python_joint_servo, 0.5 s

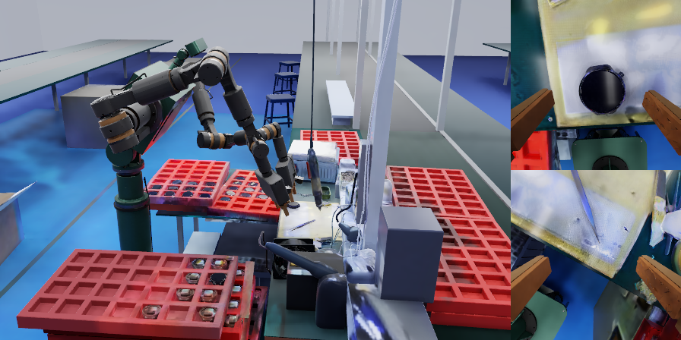R joints 55 86 101 90 -22 2 -9, 494 -211 95, 33 19 -93, 49 -87 0, 61. L joints -152 -131 126 -63 23 99 -39, 527 16 52, 27 -1 -96, -11 -99 -2, 66. Camera 564 -1775 810, -10 93 -34, 99 10 0
right.servo_j([0.960, 1.501, 1.770, 1.564, -0.390, 0.038, -0.158])
right.gripper.move(0.061)
left.servo_j([-2.655, -2.287, 2.207, -1.100, 0.399, 1.719, -0.679])
left.gripper.move(0.066)

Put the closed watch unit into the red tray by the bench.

right.gripper.move(0.060)
left.servo_j([-2.648, -2.284, 2.197, -1.036, 0.392, 1.650, -0.698])
left.gripper.move(0.064)
